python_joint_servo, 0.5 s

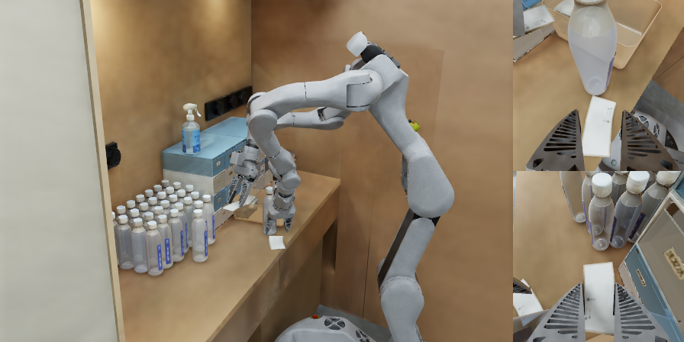R joints -40 -46 -23 -111 0 -58 55, 480 -181 128, 24 40 -88, 84 -55 -2, 52. L joints -36 10 147 -111 -98 1 30, 298 -95 53, 16 -44 -88, -94 -34 0, 75. Camera 124 1776 991, 13 -93 -34, -99 -14 0
right.servo_j([-0.705, -0.808, -0.400, -1.929, 0.006, -1.007, 0.965])
right.gripper.move(0.052)
left.servo_j([-0.637, 0.172, 2.564, -1.942, -1.712, 0.013, 0.516])
left.gripper.move(0.075)

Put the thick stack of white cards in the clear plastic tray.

right.servo_j([-0.801, -0.988, -0.274, -1.816, 0.074, -0.696, 1.076])
right.gripper.move(0.047)
left.gripper.move(0.076)
